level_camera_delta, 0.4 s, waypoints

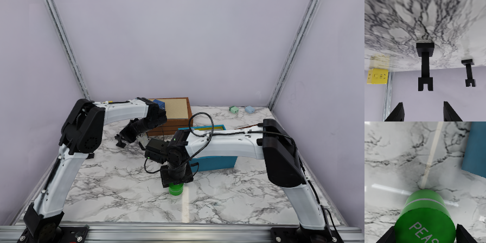R -15 602 359, -4 99 16, 97 0 25, 61. L -257 569 576, -71 64 29, -38 1 -93, 45. Camera 658, 1 64 76, 100 -1 0

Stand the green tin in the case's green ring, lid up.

R586395508506503504489 L500500500500500500499
